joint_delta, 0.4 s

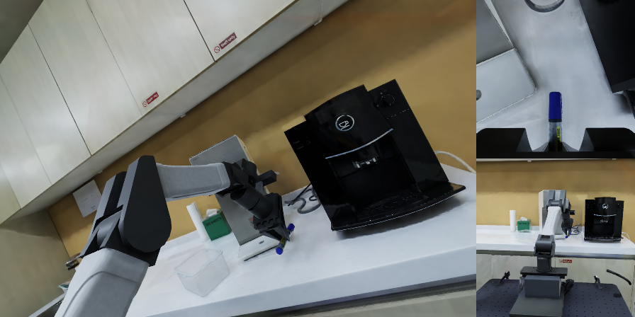R joints -8 142 129 -40 4 3, 584 -88 56, 58 -14 -80, -21 -98 2, 15. Camera 31 -287 293, 93 36 3, 33 -83 -45

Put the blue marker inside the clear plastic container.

R509380469523497482485
